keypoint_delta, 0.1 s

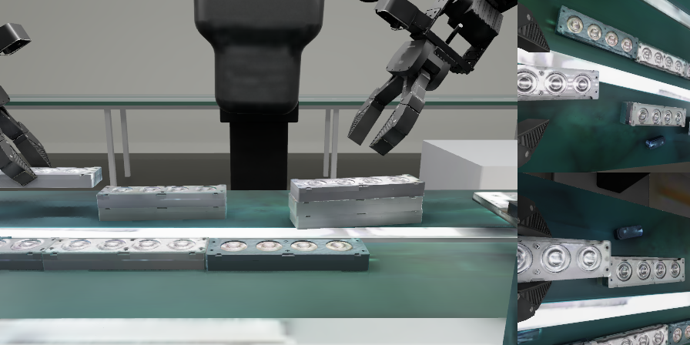R -374 171 698, 53 85 4, 5 1 -100, 54. L 165 119 663, -54 84 -9, -17 0 99, 82. Camera 241, 0 24 97, 100 0 0

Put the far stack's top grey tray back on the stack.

R567478496505499457501497538 L500500500501500495500501504
